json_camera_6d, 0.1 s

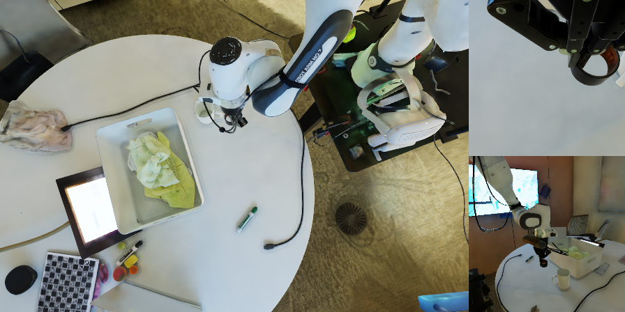R 0 -125 813, 6 28 96, -59 -76 26, 6. Camera 949, 0 -19 -98
{"arm": {"position": [0.000, -0.125, 0.813], "rotation": [-0.805, 0.581, -0.122, -0.590, -0.764, 0.259], "gripper": 0.006}}

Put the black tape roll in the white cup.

{"arm": {"position": [-0.038, -0.145, 0.818], "rotation": [-0.805, 0.583, -0.108, -0.586, -0.754, 0.298], "gripper": 0.000}}
